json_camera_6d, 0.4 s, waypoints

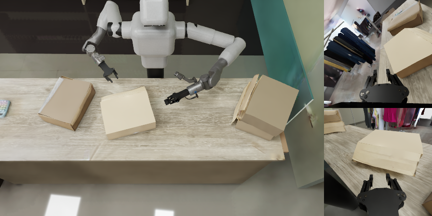R -328 -198 1766, 63 78 -5, -75 59 -30, 40. L 27 -35 1486, -90 44 6, -13 -40 91, 29. Camera 1573, 0 -46 -89
{"right": {"position": [-0.328, -0.198, 1.766], "rotation": [0.207, -0.224, -0.952, -0.749, 0.590, -0.301], "gripper": 0.040}, "left": {"position": [0.027, -0.035, 1.486], "rotation": [-0.419, -0.808, -0.413, -0.131, -0.397, 0.909], "gripper": 0.029}}

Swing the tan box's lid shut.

{"right": {"position": [-0.310, -0.139, 1.766], "rotation": [0.207, -0.233, -0.950, -0.751, 0.584, -0.307], "gripper": 0.040}, "left": {"position": [0.027, -0.035, 1.486], "rotation": [-0.421, -0.808, -0.413, -0.130, -0.397, 0.909], "gripper": 0.029}}
